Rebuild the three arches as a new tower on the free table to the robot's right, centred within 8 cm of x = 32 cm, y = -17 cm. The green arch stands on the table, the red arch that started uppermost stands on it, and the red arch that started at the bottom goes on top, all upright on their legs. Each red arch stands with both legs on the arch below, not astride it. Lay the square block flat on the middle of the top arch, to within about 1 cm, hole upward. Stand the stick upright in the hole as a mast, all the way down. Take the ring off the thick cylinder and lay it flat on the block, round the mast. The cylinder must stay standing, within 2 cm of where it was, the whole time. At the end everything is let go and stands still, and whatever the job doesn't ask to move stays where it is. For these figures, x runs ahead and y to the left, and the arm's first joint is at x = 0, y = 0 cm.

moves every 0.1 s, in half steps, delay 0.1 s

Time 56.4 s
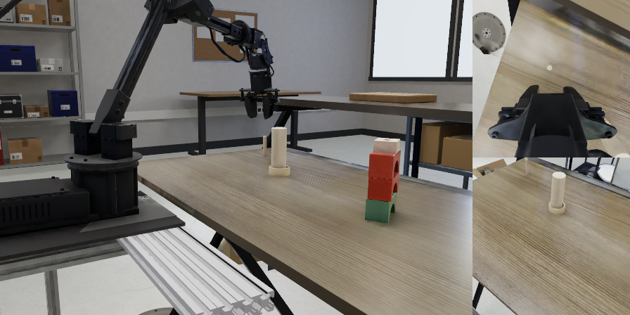C511 R516522497508599512418500558030

R506526522
R508520514
R509514508
R508510507
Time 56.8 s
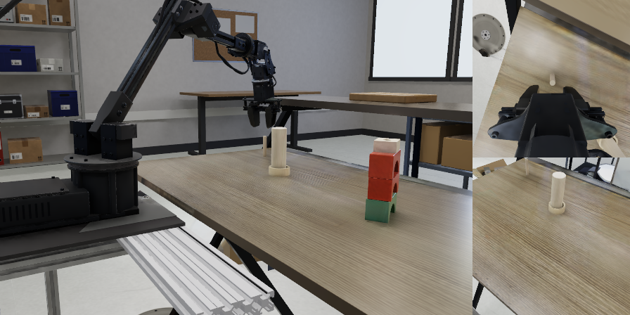C511 R518527501508599511418500558030

R508508507
R508508507500500500500
R507508505
R504504502
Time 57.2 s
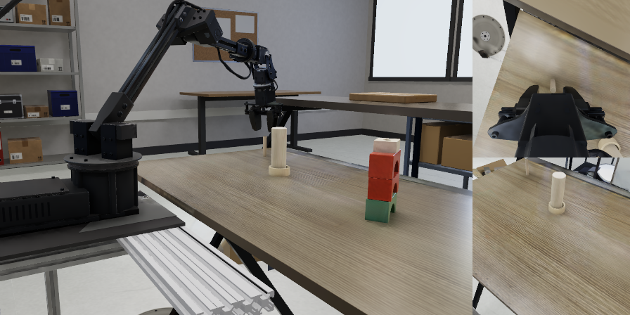C511 R519529503508599511418500558030

R500502504
R500500504
hold
hold
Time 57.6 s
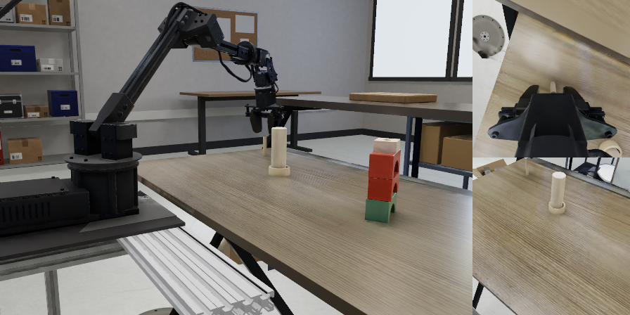C511 R519531503508599511418500558030

R498496501
R498496501
R499496503
hold
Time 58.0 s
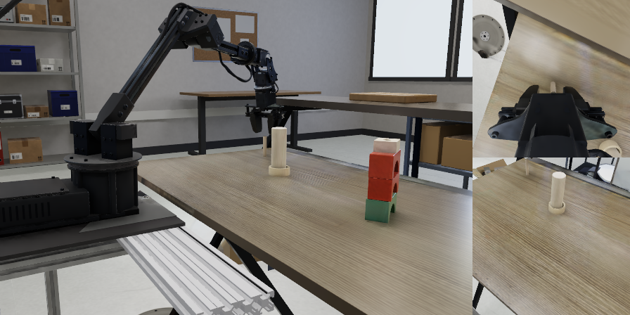C511 R519530503508599511418500558030

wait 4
R501510497
R501518495
R501518497
R502516499
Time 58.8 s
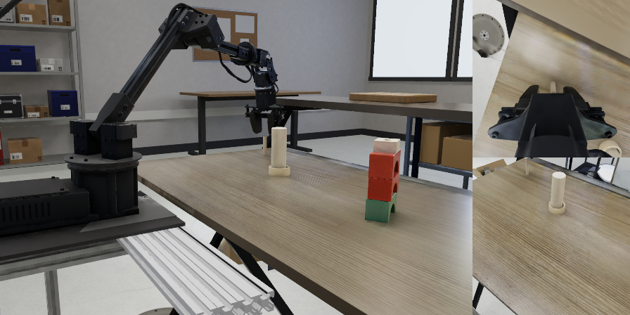C511 R519531503508599511418500558030

R502518499
R502520499
R502520499
R502514499
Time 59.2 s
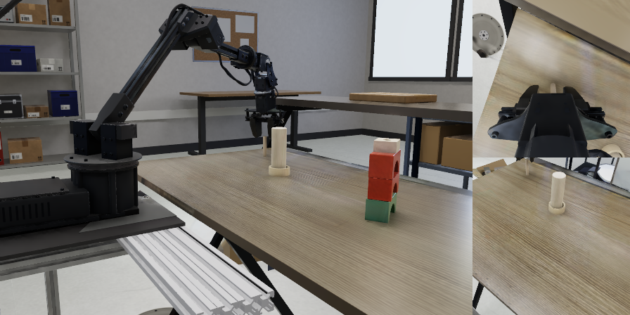C511 R519534503508599511418500557030

R502514499
R502514499
R502512499501500502470
R501508497501500502470
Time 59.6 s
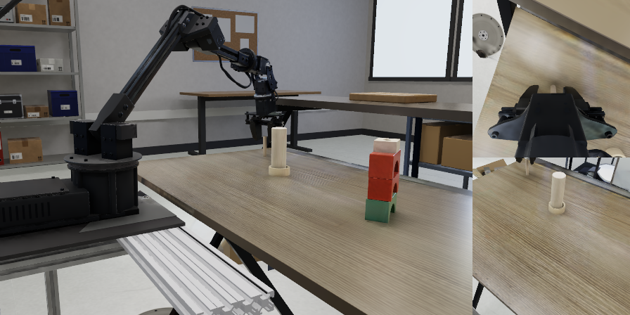C511 R519535503508599511418500557017

R502504499500502500483
R502504499500502500494
R502504499500502500494
R502502499500502500494
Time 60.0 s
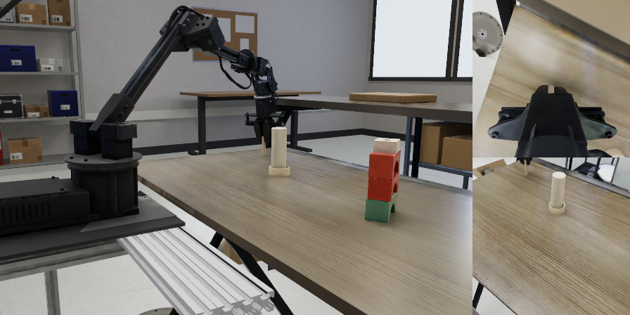C511 R519536503508599511418500557007

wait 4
R485476497502498499494
R470452492504498495494
R462438478
R463426473502500499494
R465420472
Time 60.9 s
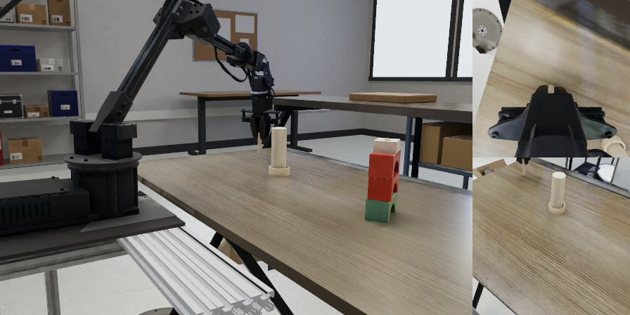C511 R516531499507599510419500558007

R464424470
R472430459501502497494
R481432451501504497494
R491436445502508496494
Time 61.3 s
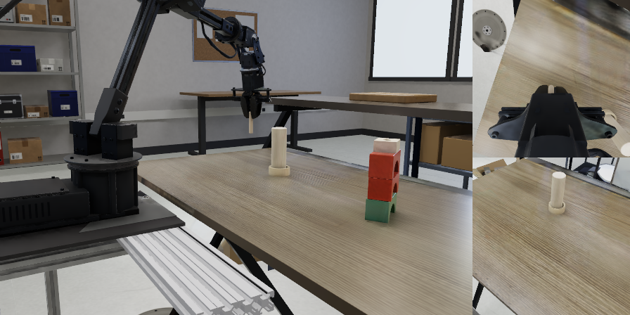C511 R510519493508599511419500558007

R497442442504510495494
R506454434503510494494
R518464427500512493494
R527472427500514493494
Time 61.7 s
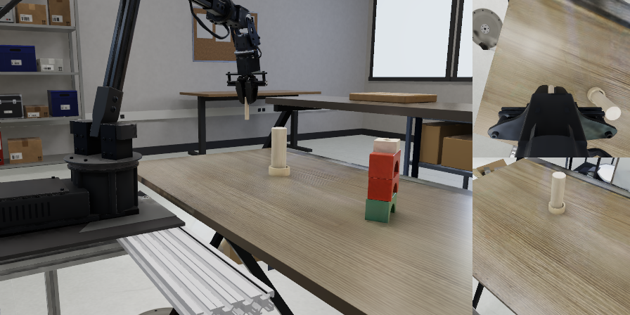C511 R509512481510599510421502562007

R531478429502516492494
R534478430504516491494
R533478428502516492494
R535478429502514492494
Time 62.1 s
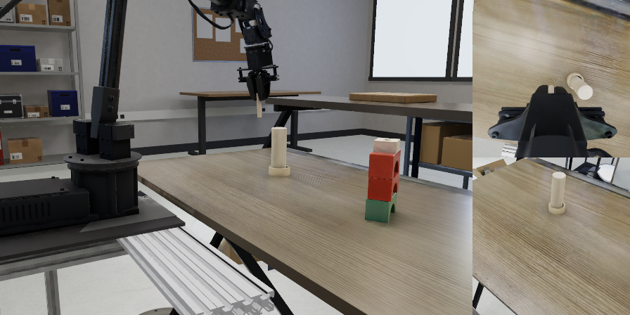C511 R516509466516598509430505571007

R535480429502514492494
R535482429502516492494
R533482428502516492494
R533482428502514492494
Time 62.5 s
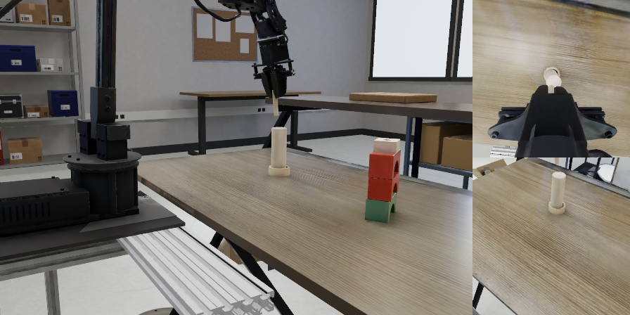C511 R522507454519598508437506577007

R533482428502516492494
R532482431502516492494
R531482429500514493494
R531482429500514493494
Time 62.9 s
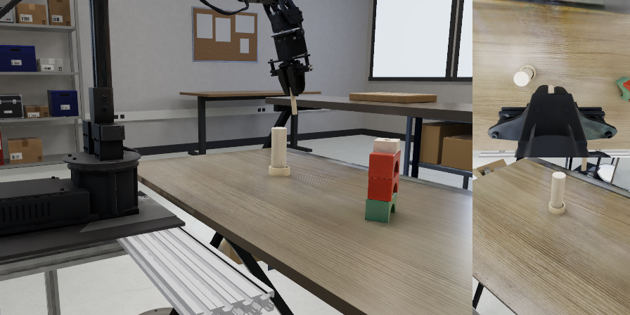C511 R530505439524597506446509584007

R533482428502516492494
R534480430502516492494
R536476433503516489494
R534482434502516492494
